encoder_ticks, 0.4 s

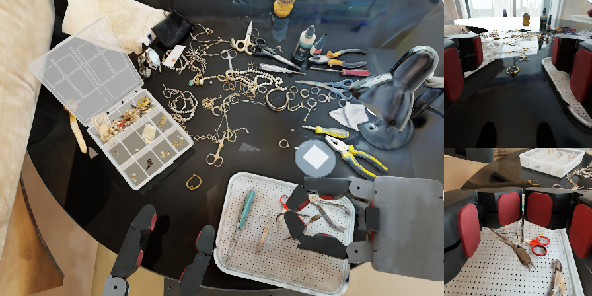R joints -27 34 -26 -111 -157 16 -154, 317 -60 81, 18 91 -37, 98 -20 -2, 2. L joints -26 -63 151 -118 141 54 -109, 293 163 103, 93 -34 -17, -35 -94 -5, 106. Camera 253 93 753, 30 -3 -95, -2 -100 3
1746,2431,1752,782,266,2226,290,2,1753,1329,3762,711,3651,2660,805,106

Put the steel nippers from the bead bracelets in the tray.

1836,2383,1564,830,204,2406,272,0,1753,1329,3762,711,3651,2660,805,106
